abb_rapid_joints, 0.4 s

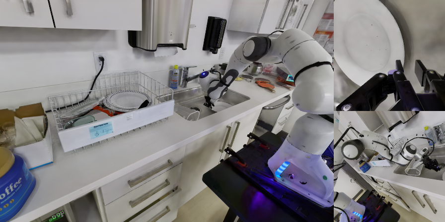R joints -26 62 4 -82 -60 142 25, 642 -351 655, -1 -53 -85, 1 85 -53, 25. Camera -39 691 1252, 67 -55 -50, -60 -79 7
MoveAbsJ [-25.8,61.7,3.7,-81.8,-59.9,142.2,24.5], vmax, fine, tool0;
g_MoveTo 24.8;

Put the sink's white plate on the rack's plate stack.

MoveAbsJ [-27.1,69.2,3.3,-74.0,-60.1,143.2,22.8], vmax, fine, tool0;
g_MoveTo 24.5;
